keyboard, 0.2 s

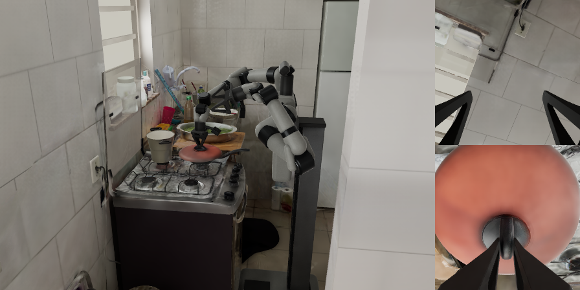R -90 697 1901, -1 100 3, -30 3 -95, 16. L -14 380 1549, -91 37 17, -2 38 -93, 89. Camera 832, 0 34 94, 100 0 0

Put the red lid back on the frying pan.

R> d2 f3 w15 x16
